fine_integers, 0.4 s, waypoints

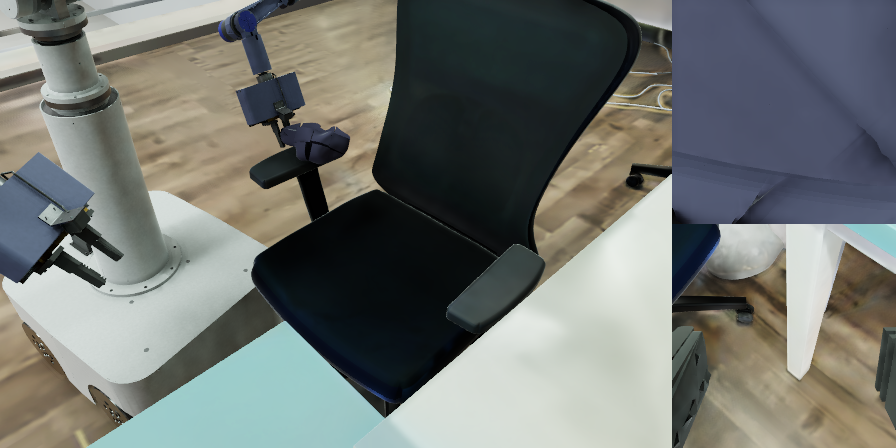R 374 -299 875, 63 34 -70, 48 -88 1, 41. L 139 313 685, 45 -10 -89, -24 -97 -1, 19. Camera 906 -510 1353, -46 62 -64, 80 60 0
37435,-29864,87466,-26550,-6771,-11118,4056,13924,31294,68477,29835,-3623,7315,1869

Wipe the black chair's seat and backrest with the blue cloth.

37446,-29875,87451,-26553,-6777,-11120,4106,16294,30566,68699,29844,-3985,6846,0
